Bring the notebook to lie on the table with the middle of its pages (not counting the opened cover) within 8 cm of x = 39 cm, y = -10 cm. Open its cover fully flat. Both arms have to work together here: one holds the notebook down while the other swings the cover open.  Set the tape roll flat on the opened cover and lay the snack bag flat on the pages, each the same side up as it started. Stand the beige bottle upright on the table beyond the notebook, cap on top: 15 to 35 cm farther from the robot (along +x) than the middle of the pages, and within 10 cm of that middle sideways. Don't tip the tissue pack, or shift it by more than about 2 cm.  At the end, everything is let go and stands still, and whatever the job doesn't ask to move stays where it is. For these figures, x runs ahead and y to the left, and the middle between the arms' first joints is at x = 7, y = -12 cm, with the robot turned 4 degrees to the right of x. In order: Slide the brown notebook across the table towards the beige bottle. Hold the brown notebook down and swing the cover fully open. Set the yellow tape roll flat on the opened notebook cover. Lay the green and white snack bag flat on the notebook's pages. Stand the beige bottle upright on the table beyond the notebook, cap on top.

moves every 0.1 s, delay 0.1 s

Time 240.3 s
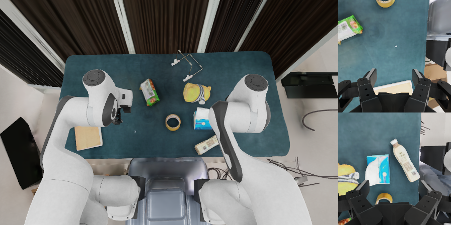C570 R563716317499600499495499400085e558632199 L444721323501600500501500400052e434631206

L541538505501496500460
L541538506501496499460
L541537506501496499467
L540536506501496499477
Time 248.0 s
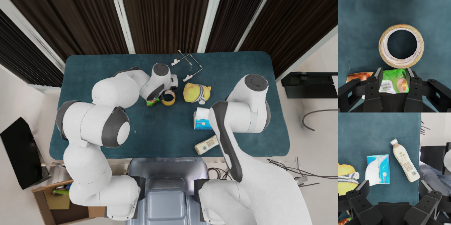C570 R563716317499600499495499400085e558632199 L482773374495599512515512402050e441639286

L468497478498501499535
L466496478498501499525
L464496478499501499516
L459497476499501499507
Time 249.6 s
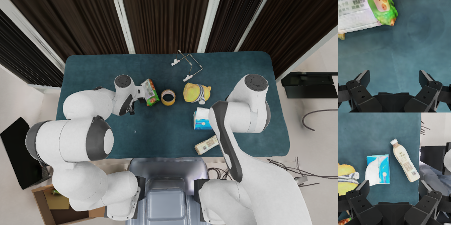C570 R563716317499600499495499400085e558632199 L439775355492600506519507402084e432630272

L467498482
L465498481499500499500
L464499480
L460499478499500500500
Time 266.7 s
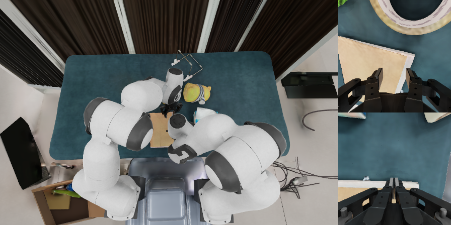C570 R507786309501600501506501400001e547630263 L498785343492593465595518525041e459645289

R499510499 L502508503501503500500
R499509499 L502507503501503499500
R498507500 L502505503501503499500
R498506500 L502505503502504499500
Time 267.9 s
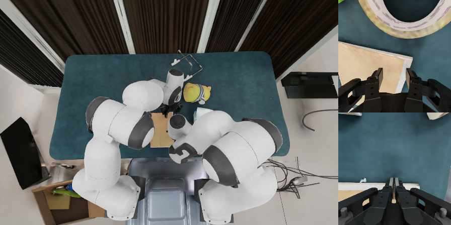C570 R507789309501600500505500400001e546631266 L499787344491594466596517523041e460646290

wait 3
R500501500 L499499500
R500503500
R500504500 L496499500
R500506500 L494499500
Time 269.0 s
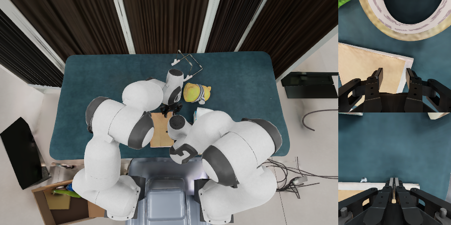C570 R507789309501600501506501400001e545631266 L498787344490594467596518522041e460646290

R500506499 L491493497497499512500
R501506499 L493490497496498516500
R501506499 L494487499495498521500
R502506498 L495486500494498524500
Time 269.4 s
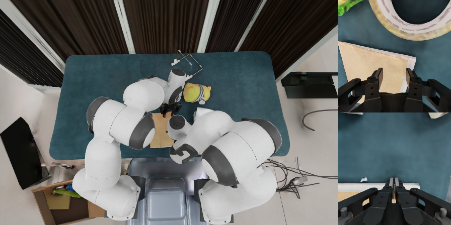C570 R507789309501600501506501400001e545631266 L495785344480592465594528521041e462647290

R502506498 L495485501494497526500
R502506498 L494485502494497527500
R502506498 L491484503495497525500
R502506498 L489483504495497522500
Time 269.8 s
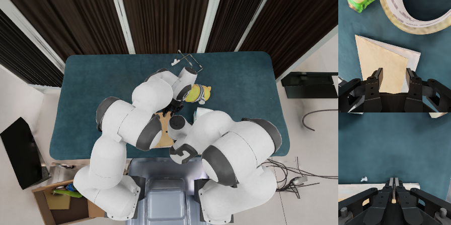C570 R507789309500600501506501400001e545631266 L495781343461583460585549518041e467651291

R502506498 L485481504497497516500
R502506498 L483478504498497510500
R502506498 L477469502500497503500
R502506498 L472461499501498498500
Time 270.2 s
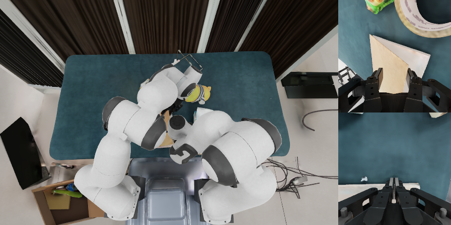C570 R506789310500600501506501400001e545631267 L491777344453578458580557518041e469652291

R502506498 L473460496501499497500
R502506498 L467457492501500491500
R502506498 L463458489502501485500
R502506498 L468467488503501486500
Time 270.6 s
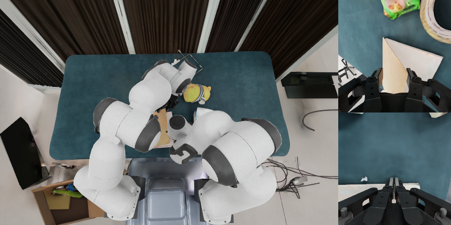C570 R506789310500600501506501400001e545631267 L484768346458581460583552518041e463645287

R502506498 L464471485503501482500
R502506498 L463474483503501480500
R502506498 L470480482502501482500
R502506498 L467483482502500480500
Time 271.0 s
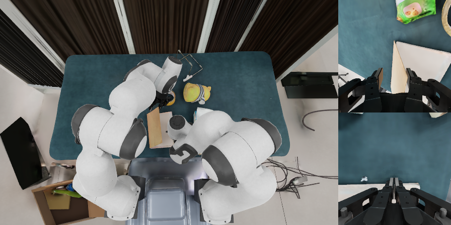C570 R506789310500600501506501400001e545631267 L473762345470588464591538517041e453636279

R502506498 L466485483503501478500
R502506498 L463490484503501475500
R502506498 L460493484503502473500
R502506498 L460499484503502472500
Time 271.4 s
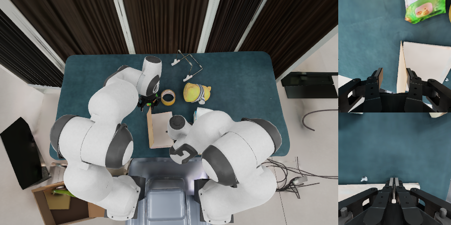C570 R506789310500600501506501400001e545631267 L464760344486593466597521516041e446631272

R502506498 L461504484504502472500
R502506498 L465510485504502473500
R502506498 L468514486504502473500
R502506498 L473519488504501473500
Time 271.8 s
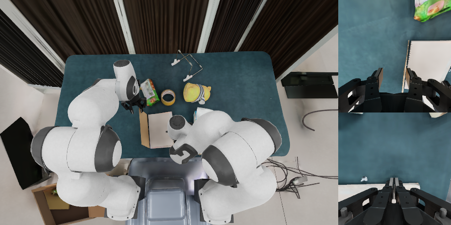C570 R506789310500600501506501400001e545631267 L450763341512594470599491513041e438628267

R502506498 L476523491504500473500
R502506498 L479529493503500474500
R502506498 L480536496503500474500
R502506498 L484543498502499479500
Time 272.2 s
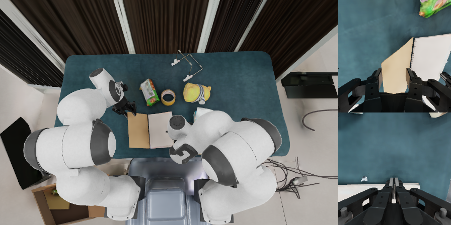C570 R506789310500600501506501400001e545631267 L441769338536589474593465511041e434630271

R502506498 L487548499501499483500
R502506498 L494536503500500489500
R502501498 L492522507500500493500
R502497498 L490510509501499496500
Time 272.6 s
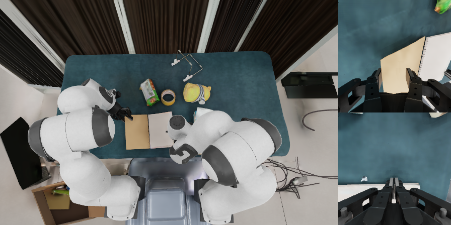C570 R506789310500600501506501400001e545631266 L437780335546585474589455511041e432634279

R502488498 L484499508501499496500
R502479498 L479493505501498496500
R507456498499499500499 L490475507501495499500
R513433498499498501499 L503458508500493501500
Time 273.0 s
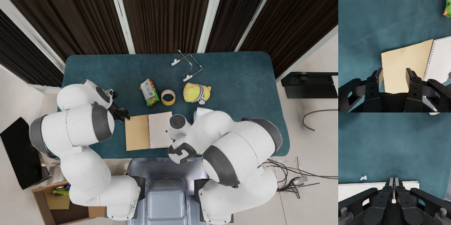C570 R505788309498600499504499400001e546630262 L430782337547585476588454511041e431635281

R524426498500495502540 L522459511500490504500
R533427495501493503540 L535465513499487506500
R539435490502492504540 L543476511499486508500
R532455486501494503540e511495417 L534488504499489506500
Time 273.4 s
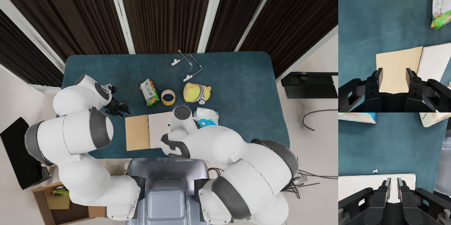C570 R510770312495600498507498400021e550625245 L436773343544588481589459519041e432632276

R536469483500493505540e512499433 L532494504499488507500
R541480482498491508540 L531496505500486507500
R550484483497490510540 L534495509500484509500
R541487486498492509537 L530494507500487506500
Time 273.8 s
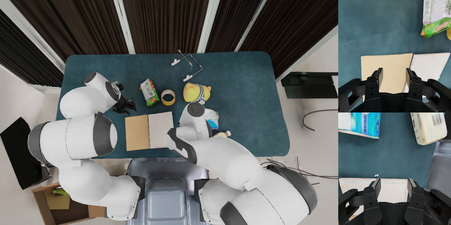C570 R520764311489599496514497401056e554624232 L444773346538591485590467527041e435631274

R540489486498491511529 L532493507500486506500
R538490485498490512520 L532493508501485507500
R542491484498489514512 L534493510501484508500
R533492486498491512500 L529493506500487507500
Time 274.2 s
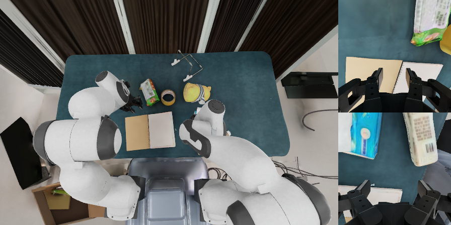C570 R534763311482598492522496403085e558624229 L453772350533594490589473538041e439631273

R532491486498491513500 L529494506500487507500
R532491486498489513500 L529494508500486508500
R536491487498488515500 L532494511500485509500
R528490490499490512500 L527495509500487507500
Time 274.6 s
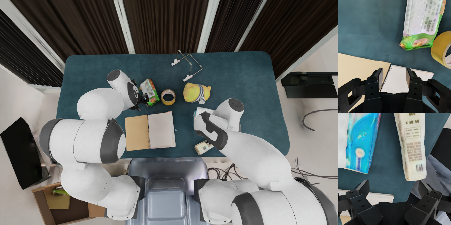C570 R546763308472595487530496405085e561624229 L462772353526596493586480547041e442631272

R531491492499490512500 L529495512500487507500
R532494493498488513500 L529497514500486508500
R537496493497487514500 L532498517500484509500
R529496495497489512500 L527500514500487507500
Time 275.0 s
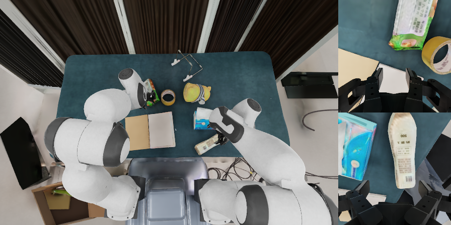C570 R557762307464592484537498407085e564624232 L470770356518598497582487556041e445631272

R523510497498491510500 L529502516500487508500
R514520498498491509500 L528503517500486508500
R509526497498492508500 L528503518500486509500
R506525499499493508500 L525503517500487508500
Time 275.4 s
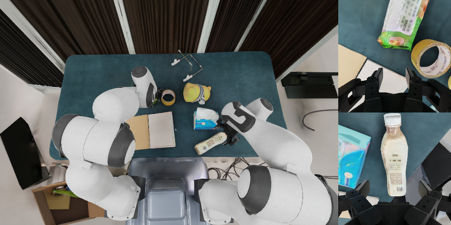C570 R566768305460589478543497410085e566624241 L479769359511599499576492564041e449632274

R501516503500495507500 L522505516500488507500
R497507505502497506500 L517507514499489506500
R493499507503498505500 L513508512499490505500
R491494507504499504500 L511508510499491505500
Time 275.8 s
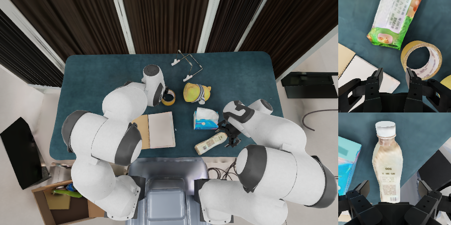C570 R569773304459588474546495411085e567625251 L485770362507600501572495570041e453634276

R490492507504499504500 L509507509499492505500
R490492506504499504500 L508505508498493504500
R490493504503499504500 L508504507498493504500
R492493502502500503500 L508504506498493504500
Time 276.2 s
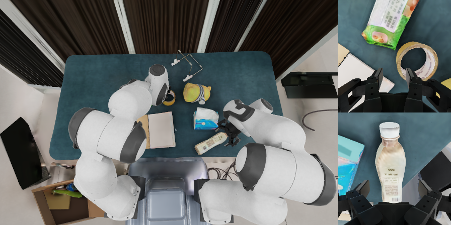C570 R568773306458587476547498412085e567625251 L489772365503600502568496573041e456636278

R494494500 L507504505498494504500
R496495498 L504503504498495503500
R498496497 L502501503498496503500
R499498496 L499500502497496502500
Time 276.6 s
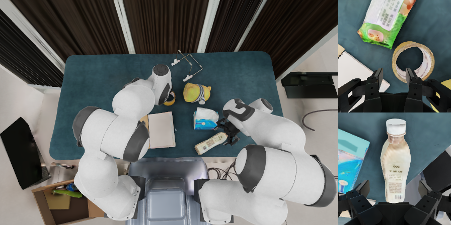C570 R566772307456587477547500412085e566625250 L491773366502600502566497575041e457637279

R499500496 L498499501497496502500
R499501496 L499499501497496502500
R499501497 L499500500498496502500
L500500501498497502500
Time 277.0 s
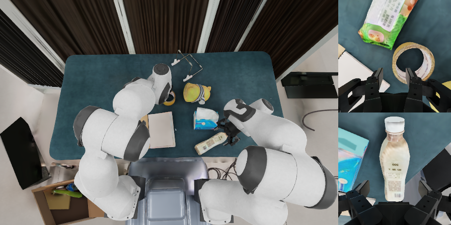C570 R566771306456587477546500411085e566625250 L490773366501600501565499576041e458638279

hold
hold
hold
hold
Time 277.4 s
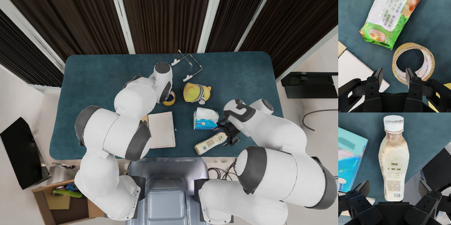C570 R566771306456586477546500411085e566625250 L490773366500600500564500577041e458638280

hold
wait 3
L501507498500492500500
L502514497500484500500
L503525497501482499500
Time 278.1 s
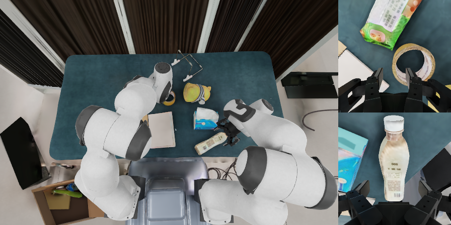C570 R566771306456586477546500411085e566625250 L490774366499600499561501580041e459639280

L504533497501483499500
L504539500502488498500
L503542501502493498500
L503530503502496498500
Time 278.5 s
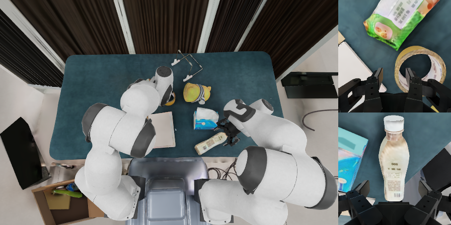C570 R566771306456586477546500411085e566625250 L490783364498600498548503588041e462642283

L505516504502497497500
L507504505502498497460
L508498505502498496460
L507498504502498496463
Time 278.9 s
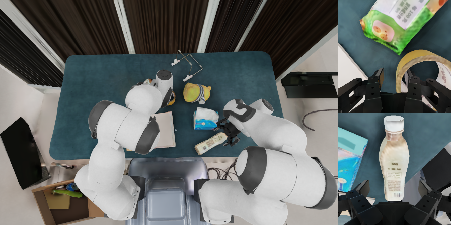C570 R566771306456586477546500411085e566625250 L489787365497600498548503588032e464645286

L506499502502498497472
L505500501502499497482
L505501500502499497490
L504501500501499497490
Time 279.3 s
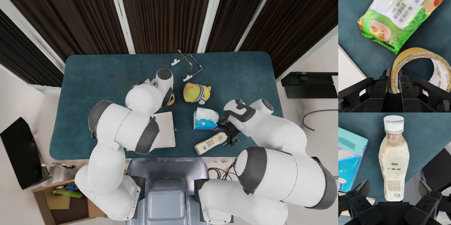C570 R566771306456586477546500411085e566625250 L490787365497600499547502588010e464645286

L504501500501499497490
L502501500
hold
hold
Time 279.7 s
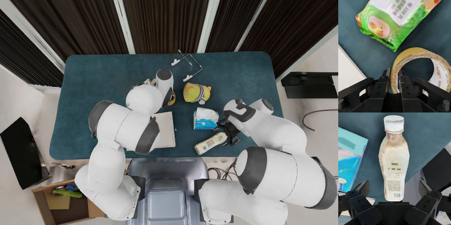C570 R566771306456586477546500411085e566625250 L491787366499600500545501589010e464645286

L498500499
L498494498
L498488498
L499470498
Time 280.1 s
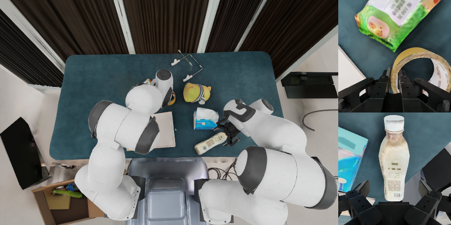C570 R566771306456586477546500411085e566625250 L491787366500600500546500589010e464644285

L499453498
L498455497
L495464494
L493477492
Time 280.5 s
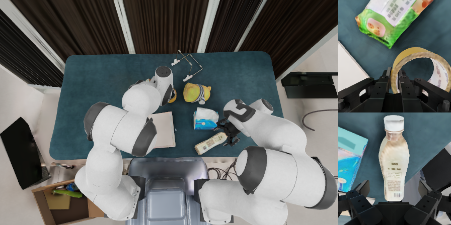C570 R566771306456587477547500411085e566625250 L493778368503600502545497589009e462641283

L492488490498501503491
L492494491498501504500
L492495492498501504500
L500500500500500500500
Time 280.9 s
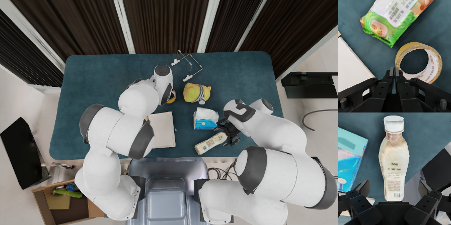C570 R566771306456587477546500411085e566625250 L492777366501600501547499588001e461640281

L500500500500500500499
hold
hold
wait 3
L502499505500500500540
